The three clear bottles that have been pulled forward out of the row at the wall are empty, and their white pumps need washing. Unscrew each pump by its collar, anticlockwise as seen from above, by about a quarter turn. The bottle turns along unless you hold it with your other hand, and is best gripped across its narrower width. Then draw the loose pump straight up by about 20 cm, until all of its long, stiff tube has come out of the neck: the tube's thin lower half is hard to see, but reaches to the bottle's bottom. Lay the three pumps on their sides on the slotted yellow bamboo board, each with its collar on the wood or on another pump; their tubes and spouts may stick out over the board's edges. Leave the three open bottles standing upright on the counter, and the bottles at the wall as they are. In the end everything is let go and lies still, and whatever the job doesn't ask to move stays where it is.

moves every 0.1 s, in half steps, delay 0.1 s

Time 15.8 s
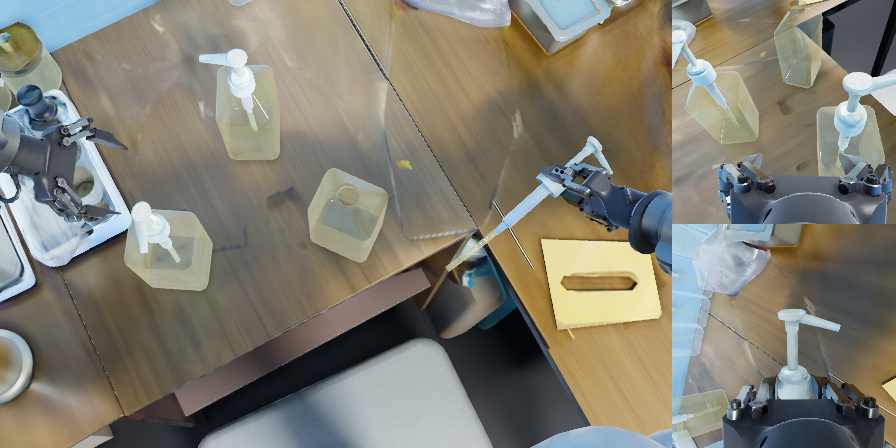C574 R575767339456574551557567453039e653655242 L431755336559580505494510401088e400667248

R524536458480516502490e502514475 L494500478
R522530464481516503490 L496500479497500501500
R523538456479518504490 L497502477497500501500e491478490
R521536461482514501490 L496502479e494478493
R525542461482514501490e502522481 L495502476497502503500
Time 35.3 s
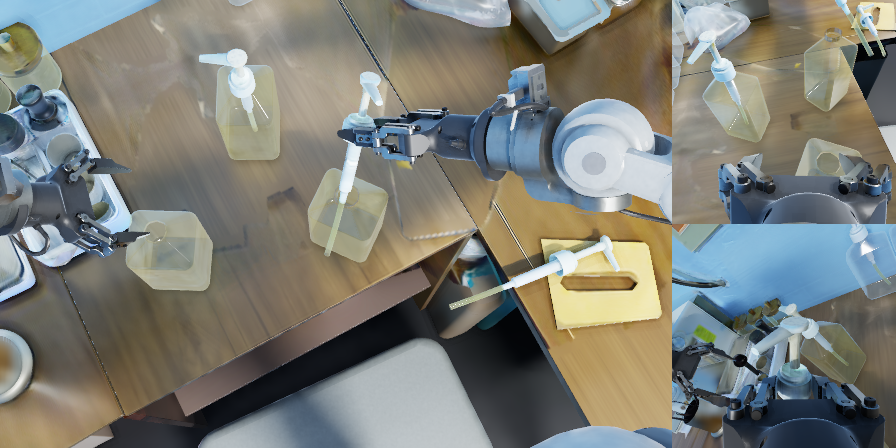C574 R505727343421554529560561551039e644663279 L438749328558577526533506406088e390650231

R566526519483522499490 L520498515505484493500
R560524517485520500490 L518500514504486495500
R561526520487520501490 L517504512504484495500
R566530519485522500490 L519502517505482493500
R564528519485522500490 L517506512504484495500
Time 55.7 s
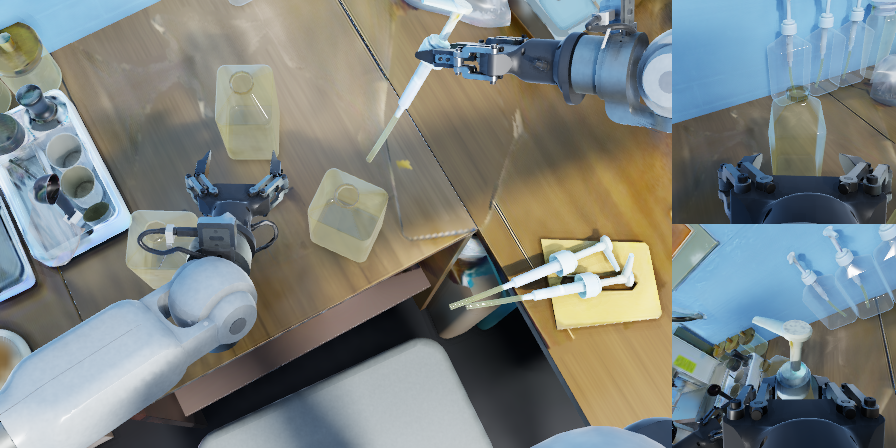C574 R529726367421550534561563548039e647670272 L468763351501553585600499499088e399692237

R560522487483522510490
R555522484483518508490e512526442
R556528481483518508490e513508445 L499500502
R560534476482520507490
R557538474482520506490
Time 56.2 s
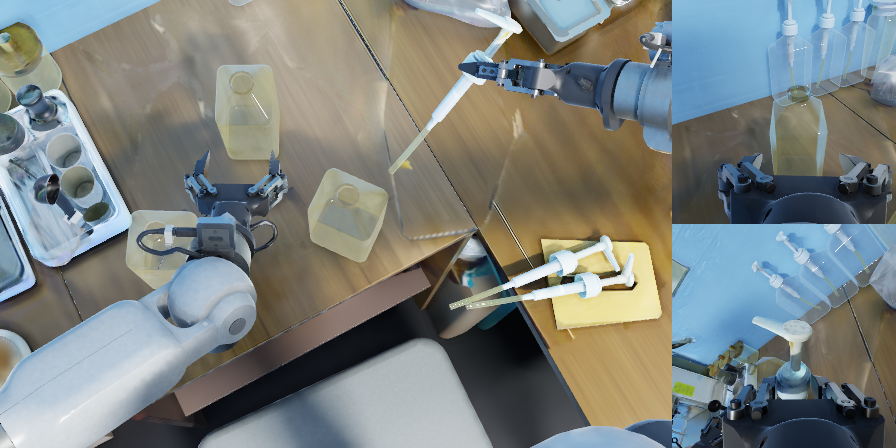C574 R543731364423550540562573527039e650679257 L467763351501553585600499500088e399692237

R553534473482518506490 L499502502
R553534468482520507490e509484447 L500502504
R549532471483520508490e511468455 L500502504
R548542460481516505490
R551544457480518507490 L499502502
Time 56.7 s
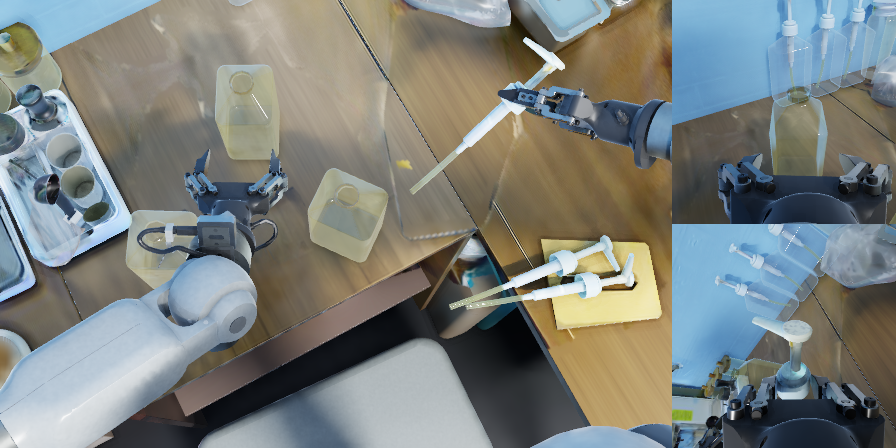C574 R556739358427552545560580505039e652679244 L467763352501553585600500500088e399692238

R547538461482518506490
R544536458482518506490e505466457 L499504502
R541536455482518507490e507454459 L501504503
R542544448481516505490
R541542446481518505490 L499502502
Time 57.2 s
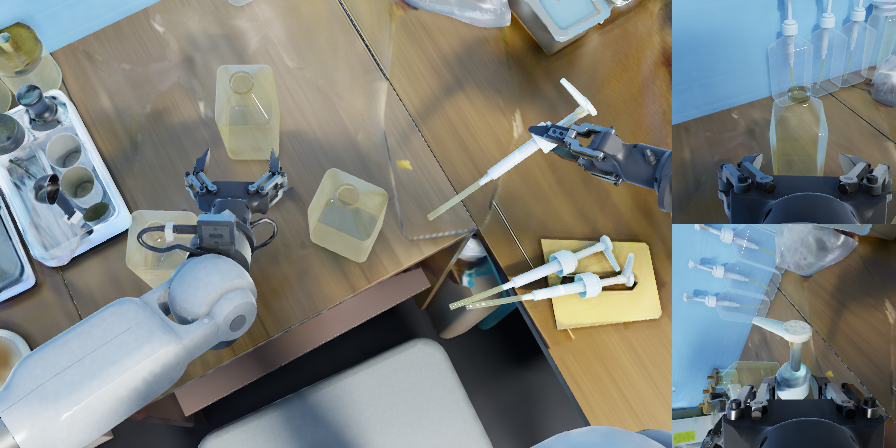C574 R568749346432556547554582481039e653674231 L467764352501553585600500500088e400693238

R537540444480520507490e498466458 L499502502
R534540445480518507490e499458467
R534542441481516505490 L501502503
R533540442481518505490 L500502504
R530542441480518507490
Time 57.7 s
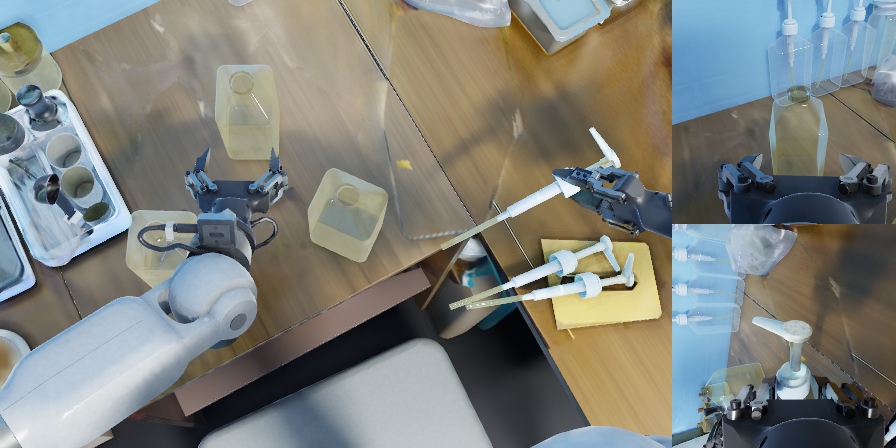C574 R576757335436559549545580461039e652668222 L467764353501553585600500500088e400693238

R529542443482516507490e495468476 L499502502
R530544441480518507490e497466481 L499502502
R529546438478518506490 L501502503
R524546439480516507490 L501502503
R523548440482516507490 L501502503
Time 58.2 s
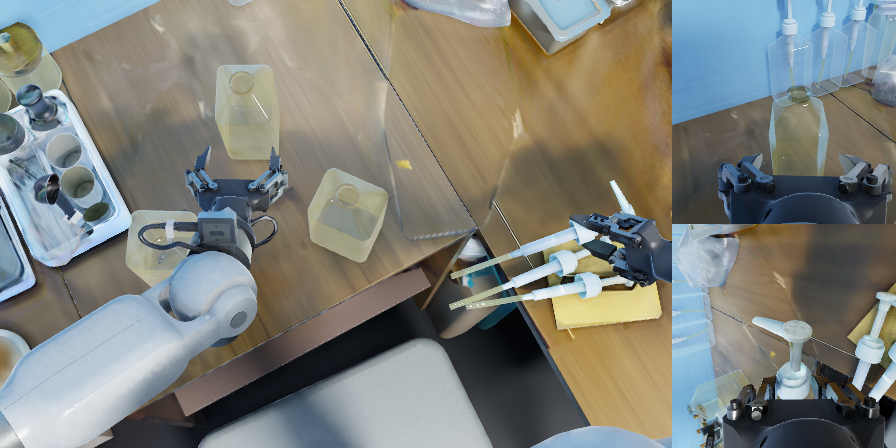C574 R582767321439564548533575442039e651663216 L467764353501553585600500500088e400693238

R527548442480518507490 L498502504
R524550443480516507490
R520554443482516506490 L498502504
R517554444482516506490
R509536463487510505490
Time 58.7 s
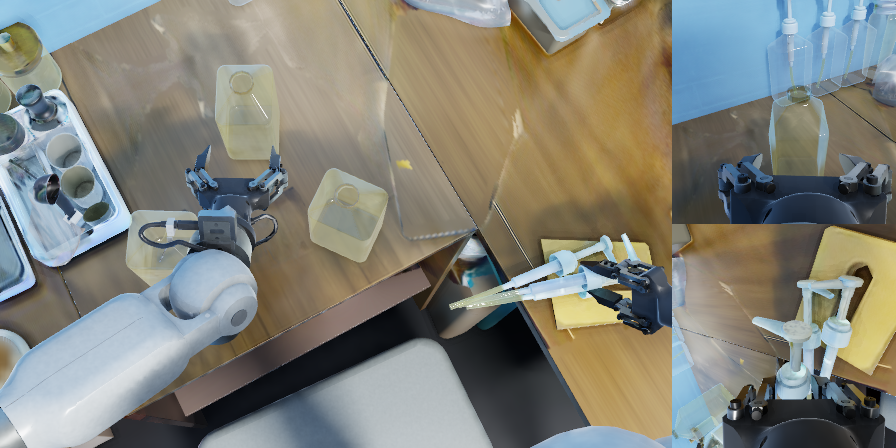C574 R588779308442568545519565427039e650662212 L467765354501553585600500500088e400693239

R507534475490508502490
R504538476492508503490 L501502503
R500538474492506503490
R502532481495504502490
R499520491497504503490e494524484
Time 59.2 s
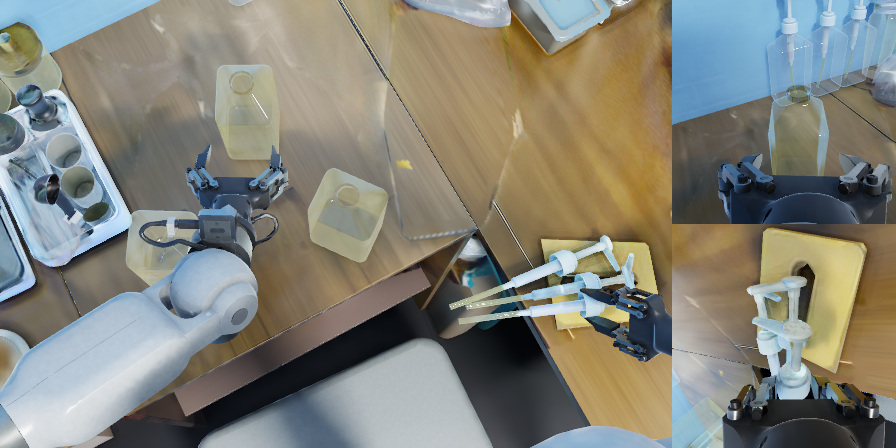C574 R589788301443570544512560421039e649664211 L467765354501553585600500500088e401693239

R500518496e493528482
R500516500
R500518500 L499500502
R498516499
R498516499
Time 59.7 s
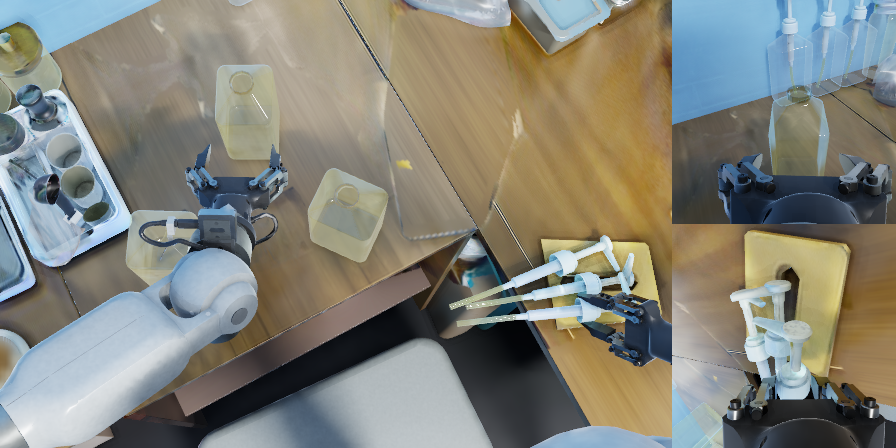C574 R589793300443570544510559420039e649669210 L467765354501553585600500500088e401693239

R501516498e494524489
R501514498e493522486
R499508502500500500516
R498504499500500500516
R501502498500500500513
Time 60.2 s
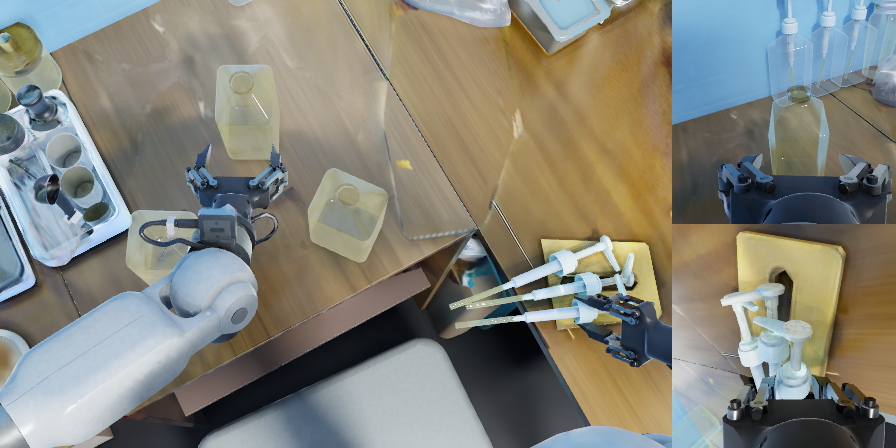C574 R589795300443570544510559420045e648672209 L467765354501553585600500500088e401693239

hold
hold
hold
hold
hold
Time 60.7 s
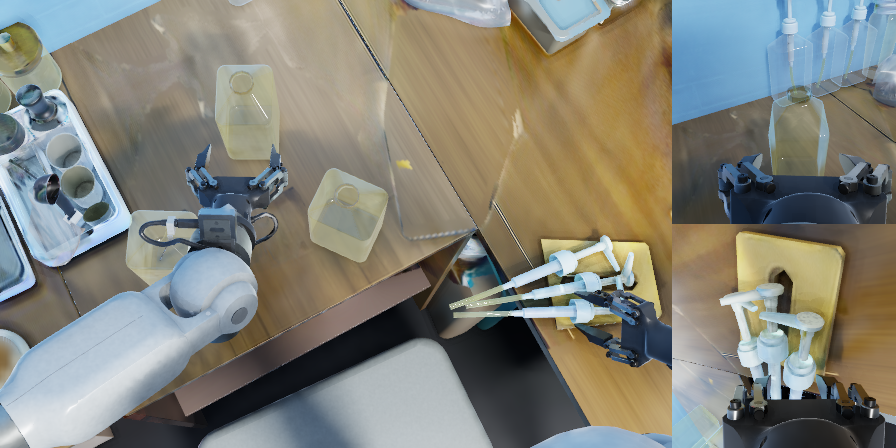C574 R589795300443570544510559420053e648672209 L467765354501553585600500500088e401693239

hold
hold
hold
hold
hold
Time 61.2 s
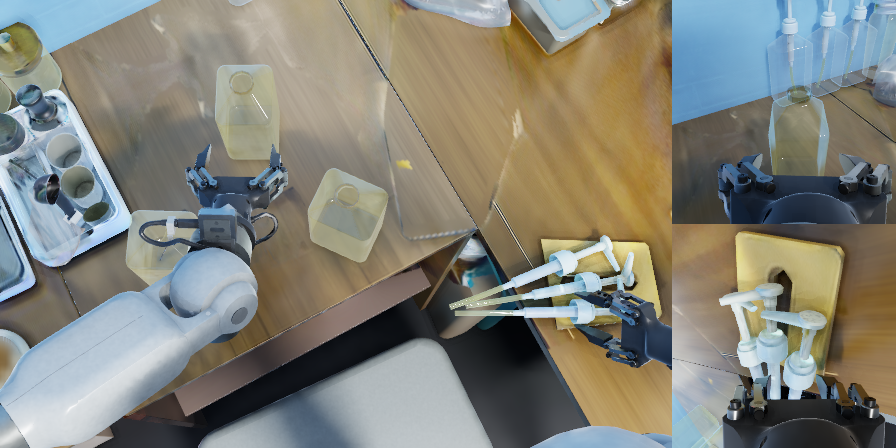C574 R589795300443570544510559420053e648672208 L467765354501553585600500500088e401693239

R508484492
R517470486
R528450479
R535438474501500498500
R531438478501500498536
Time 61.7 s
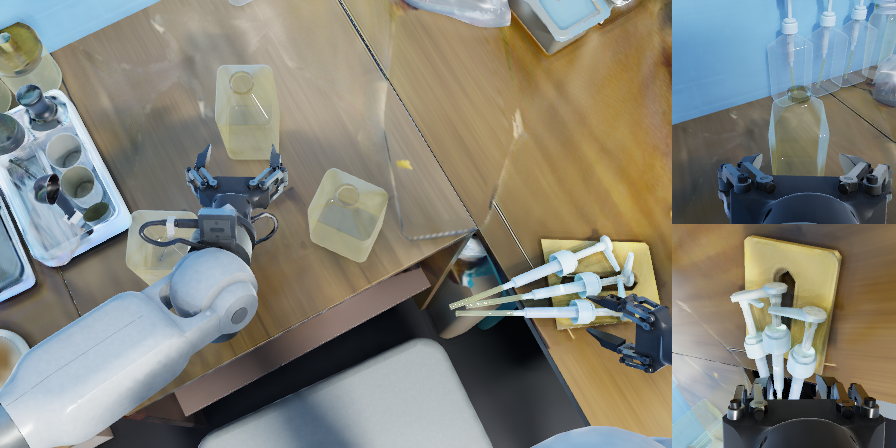C574 R593788297443569544511559420053e647666205 L467765354501553585600500500088e401693239

R521442487498502499536
R511466496498502499525
R503488497500500500508
hold
hold
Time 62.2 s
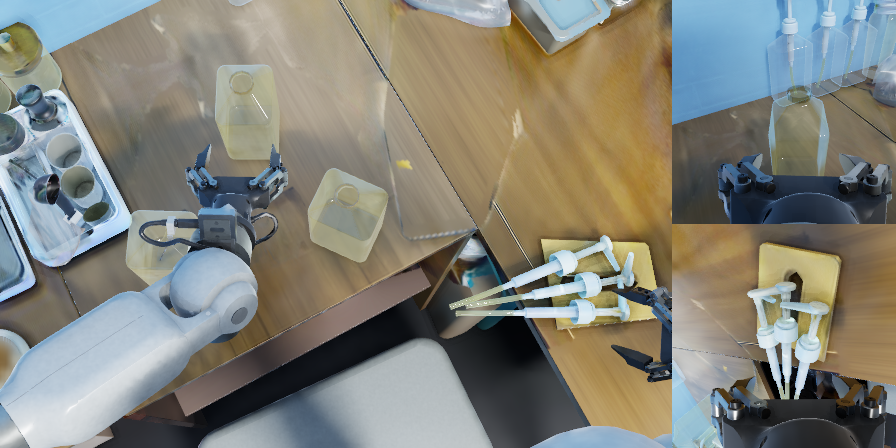C574 R596779294443570544510559420088e645657201 L467765354501553585600500500088e401693239

hold
hold
hold
hold
hold
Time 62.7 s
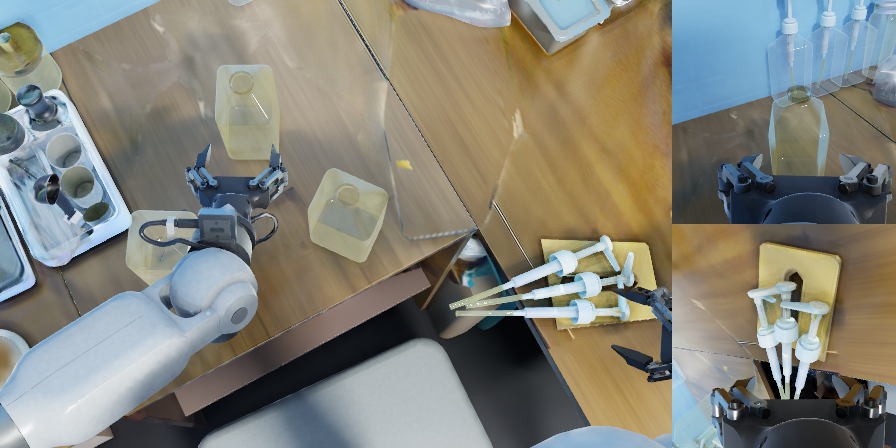C574 R596779294443570544510559420088e645657201 L467765354501553585600500500088e401693239

hold
hold
hold
hold
hold
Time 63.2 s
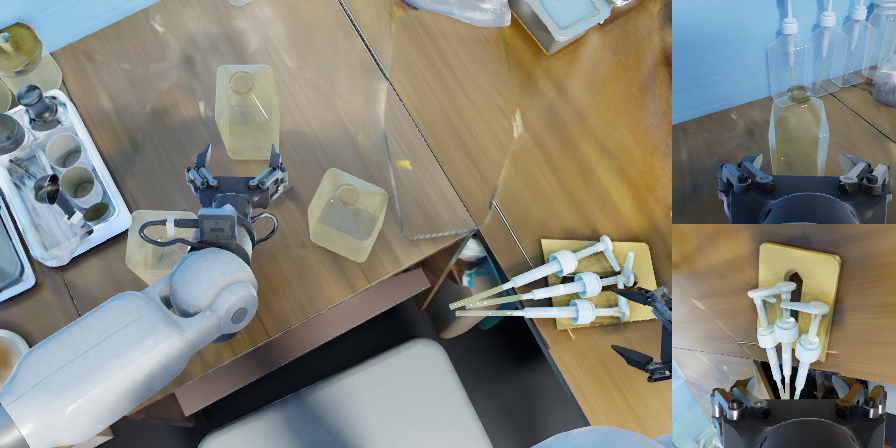C574 R596779294443570544510559420088e645657201 L467765354501553585600500500088e401693239

hold
hold
hold
hold
hold
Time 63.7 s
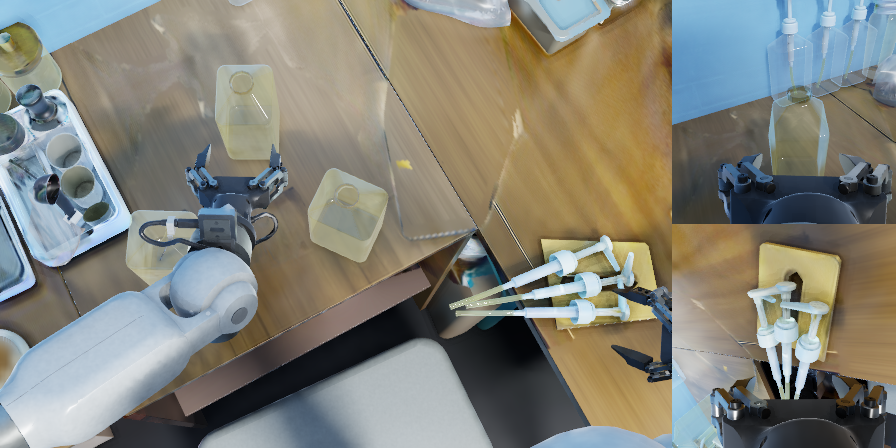C574 R596779294443570544510559420088e645657201 L467765354501553585600500500088e401693239

done
